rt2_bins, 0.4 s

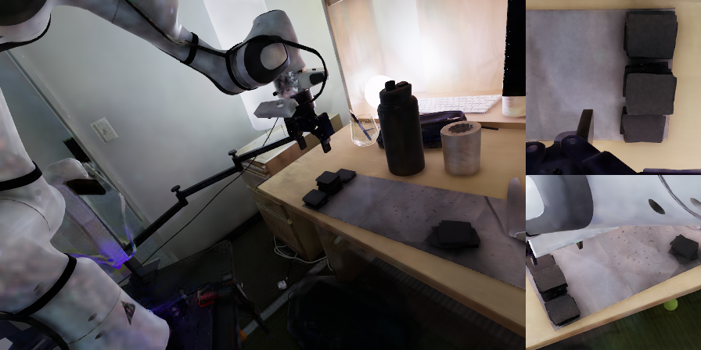R 539 270 159, 0 0 -100, -43 90 0, 87. Camera 387 -373 457, -1 91 -42, 91 -17 -38

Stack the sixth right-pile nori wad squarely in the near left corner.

0 128 128 128 128 128 128 0
